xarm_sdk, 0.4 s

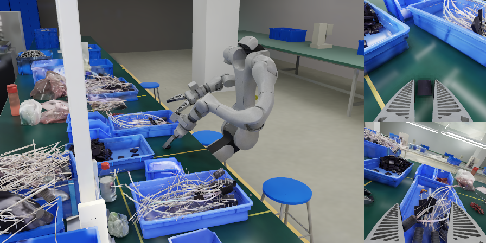R 359 -271 172, 92 -4 -39, 9 -95 30, 118. L 470 -36 23, 45 -46 -77, -71 -71 0, 46. Camera 1009 1682 821, -33 -88 -34, -94 35 0
right.set_servo_cartesian([358.7, -271.2, 171.7, 142.0, -60.5, 39.7])
right.set_gripper_position(839)
left.set_servo_cartesian([469.9, -36.4, 22.5, 179.9, -40.0, -45.0])
left.set_gripper_position(326)

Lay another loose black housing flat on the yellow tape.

left.set_servo_cartesian([493.3, -31.0, 73.6, 179.6, -39.1, -42.0])
left.set_gripper_position(339)
